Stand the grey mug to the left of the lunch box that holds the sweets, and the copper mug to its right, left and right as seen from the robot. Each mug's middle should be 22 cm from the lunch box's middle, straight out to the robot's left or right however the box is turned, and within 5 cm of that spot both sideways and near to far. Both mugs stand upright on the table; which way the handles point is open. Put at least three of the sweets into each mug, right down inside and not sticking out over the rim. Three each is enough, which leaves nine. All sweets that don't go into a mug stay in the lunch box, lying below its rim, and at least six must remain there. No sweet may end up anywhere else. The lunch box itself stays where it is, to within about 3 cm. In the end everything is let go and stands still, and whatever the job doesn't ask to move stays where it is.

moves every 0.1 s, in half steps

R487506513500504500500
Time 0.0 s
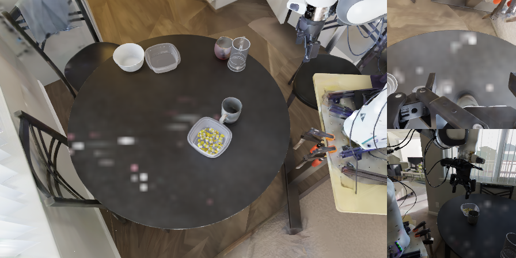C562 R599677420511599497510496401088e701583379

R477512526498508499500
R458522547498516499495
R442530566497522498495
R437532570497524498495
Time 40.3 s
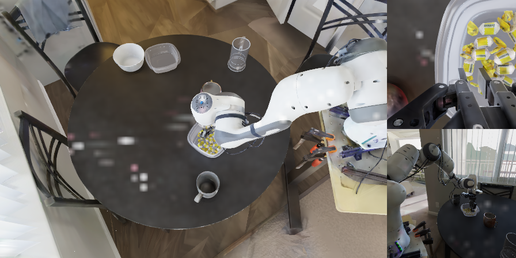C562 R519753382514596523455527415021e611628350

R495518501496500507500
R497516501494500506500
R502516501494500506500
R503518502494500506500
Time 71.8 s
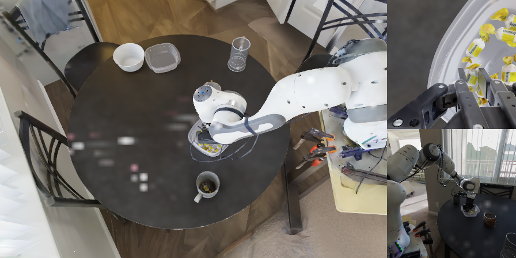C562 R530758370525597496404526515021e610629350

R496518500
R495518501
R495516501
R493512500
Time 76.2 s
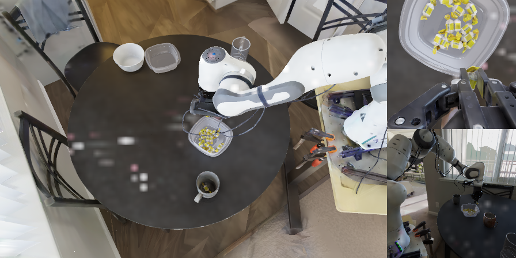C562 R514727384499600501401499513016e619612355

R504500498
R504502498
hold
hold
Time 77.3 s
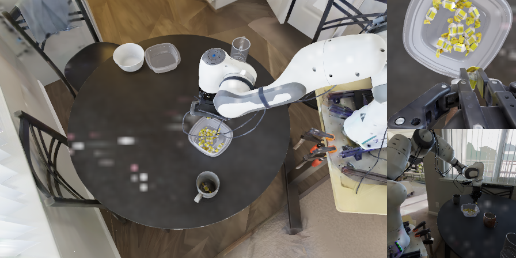C562 R515727381500600500401500515016e620612353

R492500412
R491500406
R490500403
R489500405
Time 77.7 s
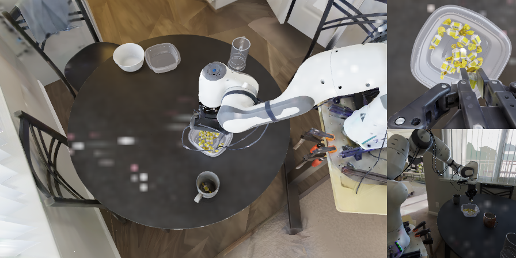C562 R515727367500600501401500514016e622612349

R489502405
R488504427
R488506427
R485506424
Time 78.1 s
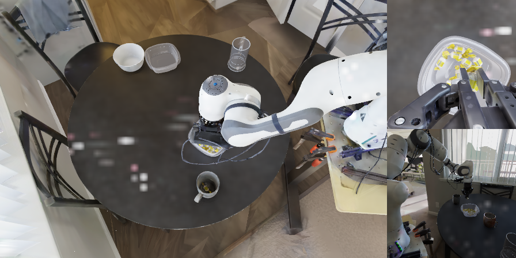C562 R515726354500600500401500514016e624612345

R484508414
R483510427
R482512424
R482514421
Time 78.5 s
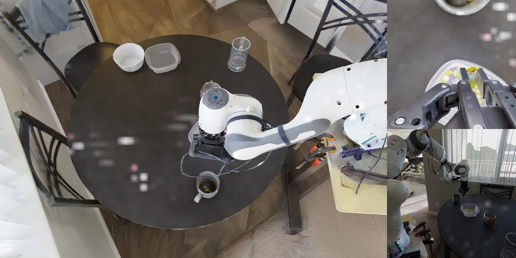C562 R515725342500600500401500515016e625613342

R481514412
R480514428
R481514423
R480516420
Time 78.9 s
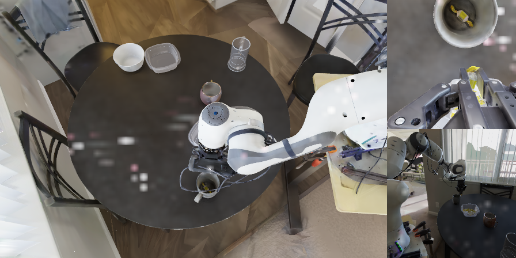C562 R515725331500600500401500515016e625615338

R479516410
R481516430
R480526428e479540488
R481536426e476546486
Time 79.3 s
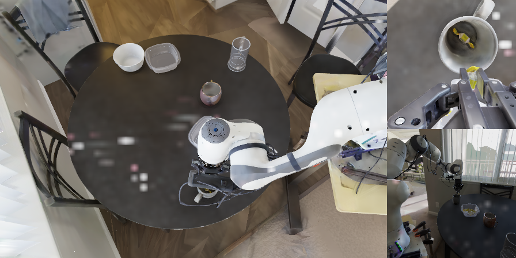C562 R514726319500600501401500514016e625618335

R481534442
R482554464
R481566484
R483568494
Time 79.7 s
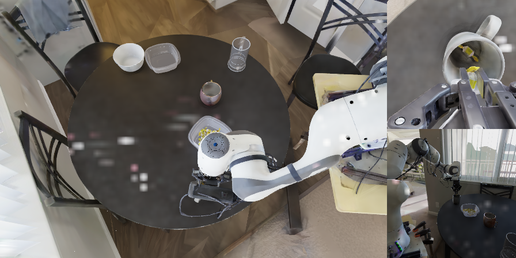C562 R515731314501600502401501514016e624622333

R480568495
R476560493495500504490
R476554490493502503490
R477548488492502505490
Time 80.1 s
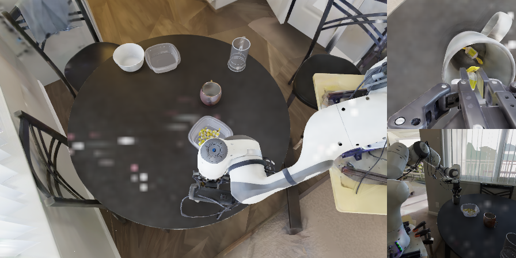C562 R515738315502600504401501514016e622625332

R478542487492502505490
R478538487492500505490
R479536488492500505490
R479536488491500504490
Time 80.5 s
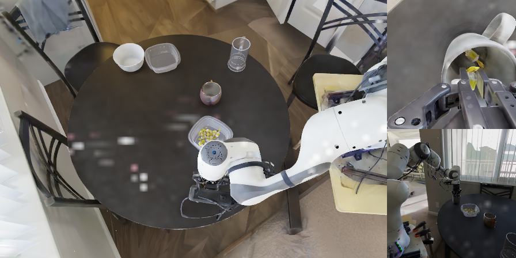C562 R515741315501600504401501514016e622627332

R479538488492500502490
R478534489492500502490
R478530489492500505490
R478524489492500505490
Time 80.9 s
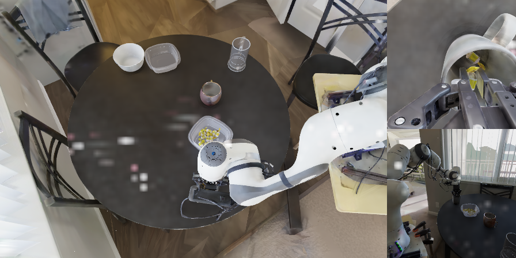C562 R515743315502600504401501514016e621628332

R478522489492500505490
R481520489491500504490
R481520489491500504490
R482518491493500503490
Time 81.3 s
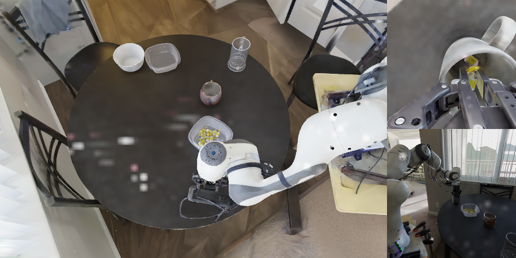C562 R514744314500600501401500516016e621629332

R487512495
R491506495
R496500495
R499498497
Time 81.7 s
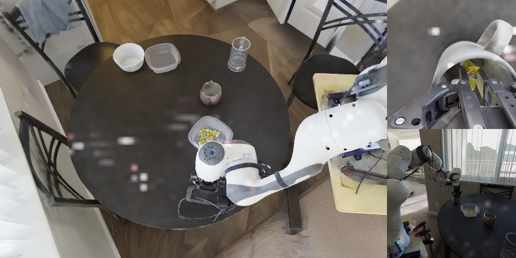C562 R513746314500600500401500515016e619630333

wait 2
R503498502
R503498502
R503498502
R503498502
R503498502
R503498502
R503498502
R503498502501500498514
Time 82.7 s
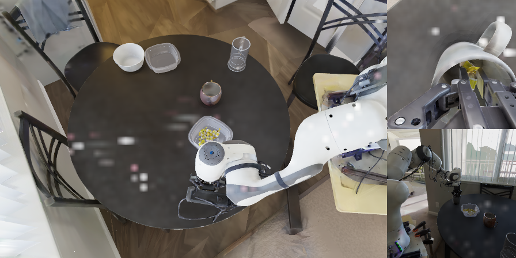C562 R512746313499600500401499515016e619630333

R503498502501500498508
R503498502501500498508
R503498502
R503498502
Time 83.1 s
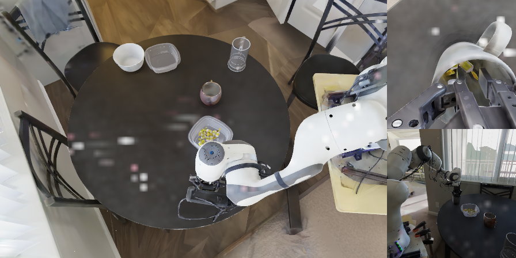C562 R512746313499600500401499515024e619630333

R503498502
hold
hold
hold
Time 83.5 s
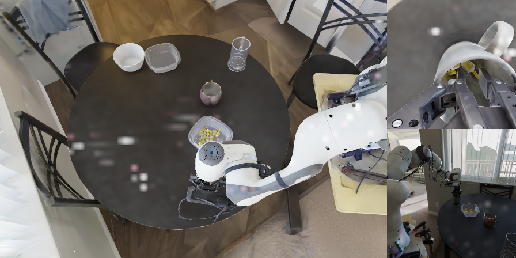C562 R513746314500600500401500515024e619630333

hold
R501478503
R501458503
R504422512
R508392521
R512410549
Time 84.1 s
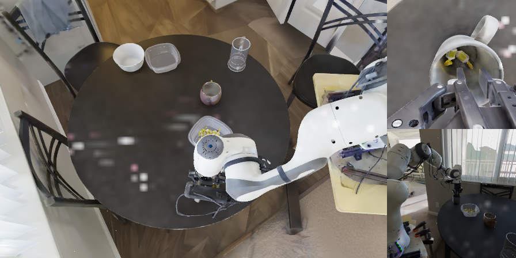C562 R511736316500600500401500515024e621626334

R520440572500496500500
R524474592
R526496574
R520508575500494500511
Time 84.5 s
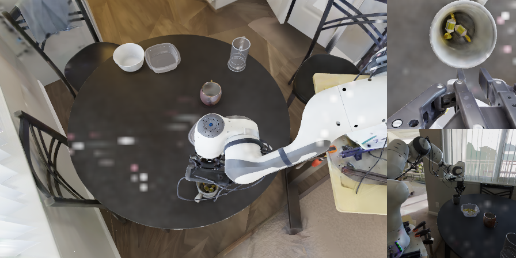C562 R513730327501600500401501514025e622619338

R515510576501494503511
R510510588501492503508
R509508571500494504500
R507506574500494504500
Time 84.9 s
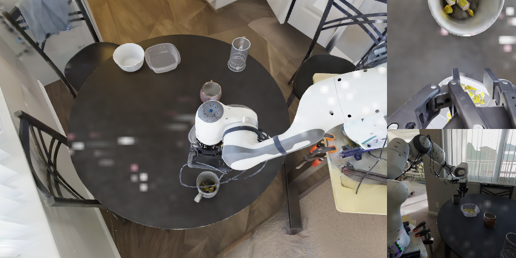C562 R514731339502600500401502511035e622617341

R508506577500494504500
R507506586500494504500
R506506569500496504500
R506510571500496504500
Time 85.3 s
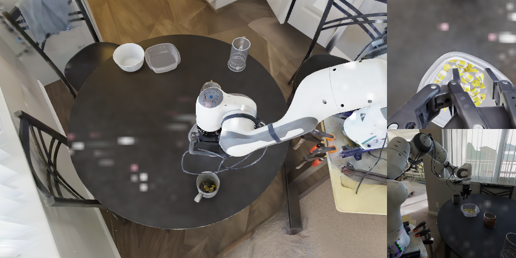C562 R515733351503600500400503510035e621616345

R505514573500494504500
R506518583500494504500
R506516564499494506500
R504532559499496506500
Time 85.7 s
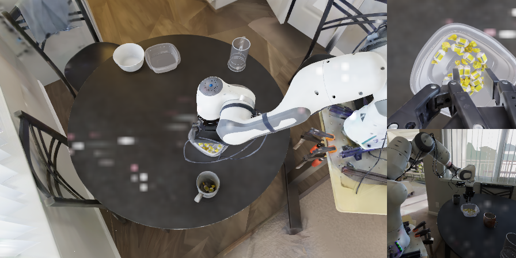C562 R515735363503600501400503507035e619616348

R504548551499496506500
R503556542499498506500
R498572527499498506500
R495580513e472532511
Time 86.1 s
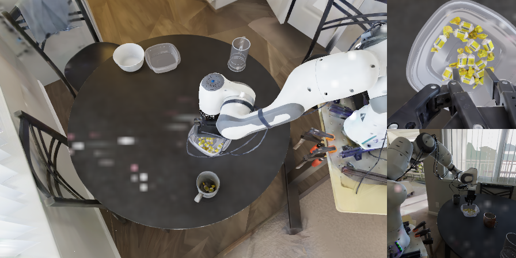C562 R517741370503600501400503506035e617617350

R491580504e472536509
R491568499
R490556501
R487546499
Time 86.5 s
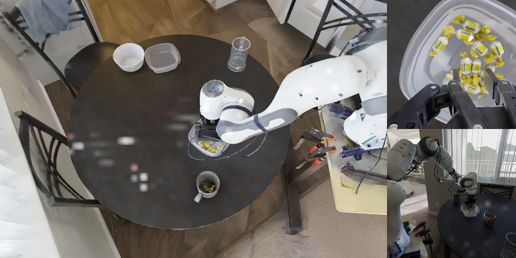C562 R518750370503600501400503506035e615621351

R485540498499500506500
R485538498499500506500
R483534497499500506500
R485534498499500506500
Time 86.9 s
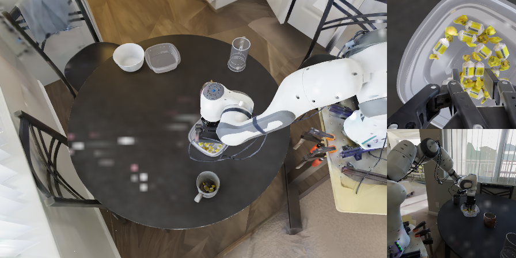C562 R519753370503600501400503506035e614622351

R485532498499500506500
R485532498499500506500
R485528498499500506500
R485524498499500506500
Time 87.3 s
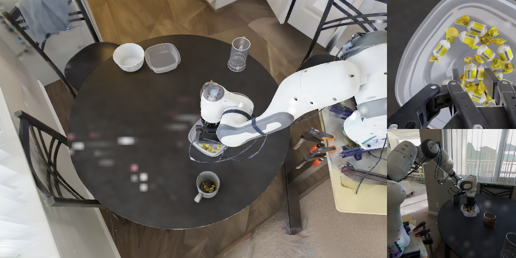C562 R519755370503600501400503506035e613623351

R482518499499500506500
R482516499499500506500
R482514499499500506500
R483516497499500506500
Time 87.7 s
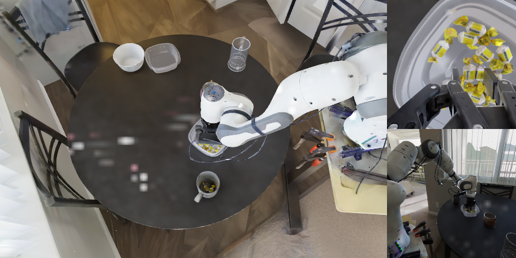C562 R518756370502600500400502506035e613624351

R487514499
R491512499
R495506501
hold
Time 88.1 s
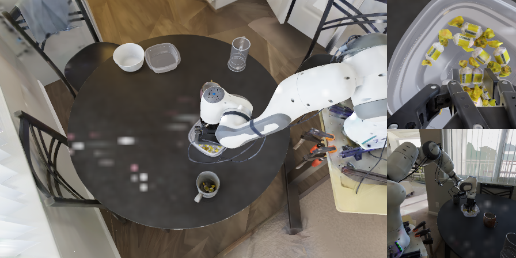C562 R517758370500600500400500506035e612625351

hold
R501496498
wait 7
R502504497
R502510497
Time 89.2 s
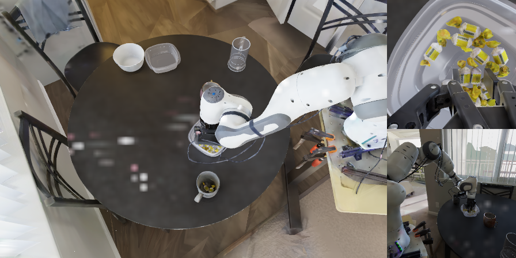C562 R517758370500600500400500506035e612625351

R502512497
R500516500
R501522503
R500522504
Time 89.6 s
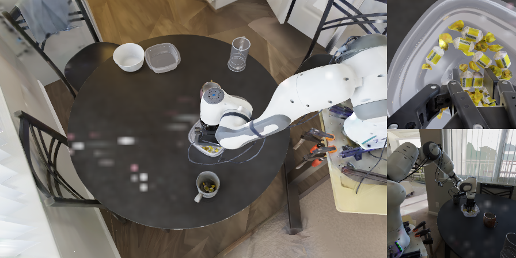C562 R517759369501600499400501506035e612626351

R500522504
R497518505
R497514505
R497514505
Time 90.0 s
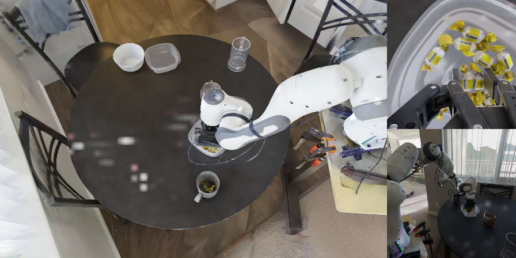C562 R517760369500600500400500506035e611626351

R497514505
R497514505
R500512504
R498510503
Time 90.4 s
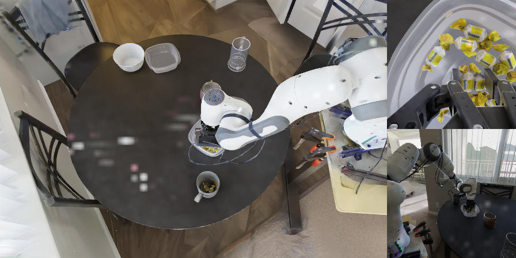C562 R518761370501600500400501506035e611627351

R495502501
R494498499
R496498500
hold
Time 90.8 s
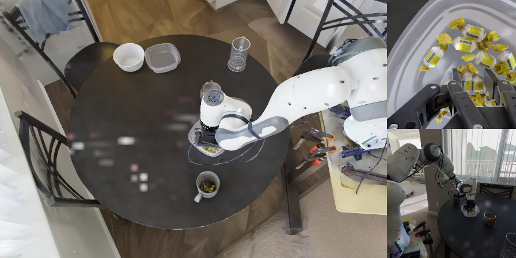C562 R517762370500600500400500506035e611628351

hold
hold
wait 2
R500498500500500500465
R500498500500500500465
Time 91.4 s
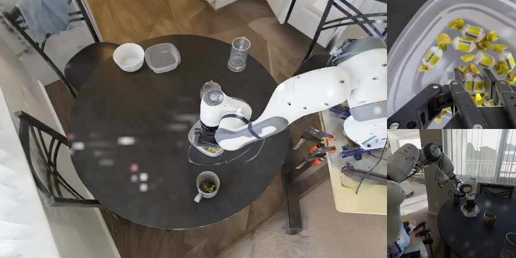C562 R517762370500600500400500506030e611628351

R501498498500500500469
R503498499500500500471
R503498499500500500471
R503498499500500500472
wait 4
R504480500
R507462500
R504422505
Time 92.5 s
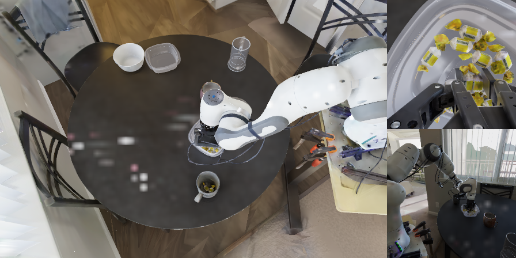C562 R516760369499600500400499506028e611626352

R505388510
R502366536
R501356557501498494490
R500368574501500494490
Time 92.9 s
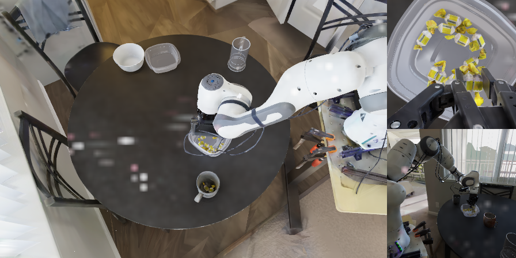C562 R512743374497600499400497506028e615619354

R496384581501500494490
R494410573501498494490
R491428565502498492490
R496456542502498492490
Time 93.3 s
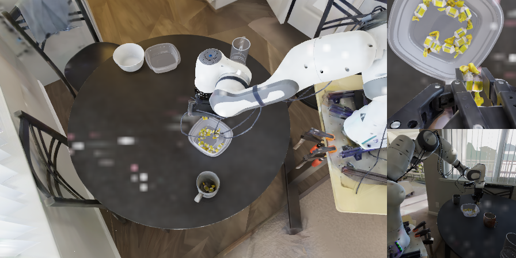C562 R510729385497600499400497507028e617614359

R501476522504498493490
R507488509504498493490
R510494503504498493490
R510494503504498493490
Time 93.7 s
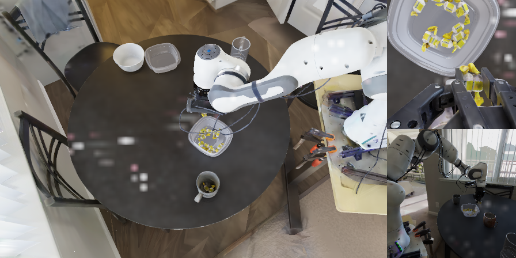C562 R509728386498600498400498507028e616614360

R510494503504498493490
R507494504503500495490
R502496504
R502496504
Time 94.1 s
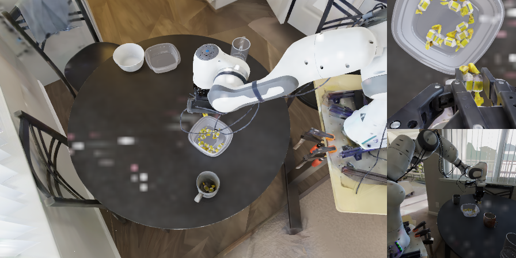C562 R510727386500600499400500505028e616614360

hold
hold
hold
hold
